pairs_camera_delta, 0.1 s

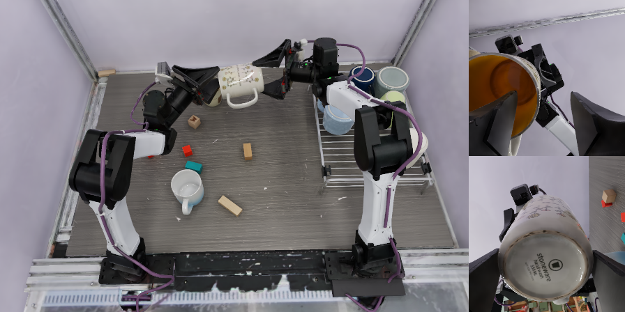R 70 -228 936, -93 -19 33, 15 61 78, 87. L -51 -219 895, 62 -77 16, -15 -32 -94, 56. Camera 942, -5 -50 -87

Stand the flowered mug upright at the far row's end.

R: position x=-1 y=+0 z=+1 rotation rx=+0.1 ry=+0.0 rz=+0.0 grip=-41 | L: position x=+14 y=-12 z=+11 rotation rx=-0.9 ry=-0.9 rz=-1.2 grip=+1
